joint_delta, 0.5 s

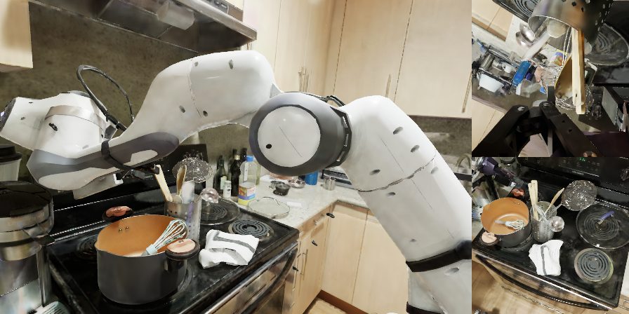R joints 23 41 -1 -64 -58 81 82, 704 32 323, 4 -89 -46, 87 26 -43, 53. Camera 95 453 515, 57 -80 -18, -80 -59 7

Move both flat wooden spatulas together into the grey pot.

R505520496520491498505501
